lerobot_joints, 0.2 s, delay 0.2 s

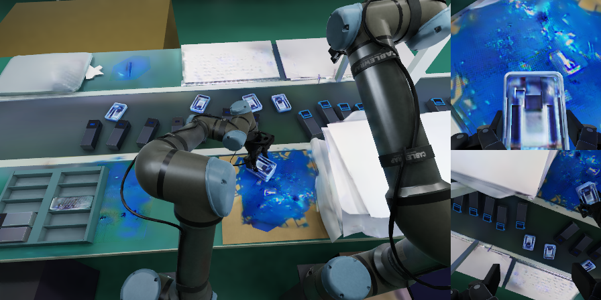R joints -80 -90 -65 -95 85 167, 559 -348 552, 32 -2 -95, -35 93 -14, 88. L joints -109 -121 -94 -63 68 113, 491 -128 56, -28 -31 -91, -76 65 1, 77. Camera -102 40 1047, 57 -1 -82, -5 -100 -2
{"right_j1.pos": -80.0, "right_j2.pos": -90.2, "right_j3.pos": -64.7, "right_j4.pos": -95.2, "right_j5.pos": 85.1, "right_j6.pos": 167.4, "right_grip.pos": 100, "left_j1.pos": -109.1, "left_j2.pos": -121.4, "left_j3.pos": -94.2, "left_j4.pos": -62.9, "left_j5.pos": 68.2, "left_j6.pos": 112.7, "left_grip.pos": 88}

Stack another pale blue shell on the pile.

{"right_j1.pos": -80.0, "right_j2.pos": -90.2, "right_j3.pos": -64.7, "right_j4.pos": -95.2, "right_j5.pos": 85.1, "right_j6.pos": 167.4, "right_grip.pos": 100, "left_j1.pos": -108.9, "left_j2.pos": -119.8, "left_j3.pos": -94.8, "left_j4.pos": -62.5, "left_j5.pos": 67.7, "left_j6.pos": 109.1, "left_grip.pos": 100}
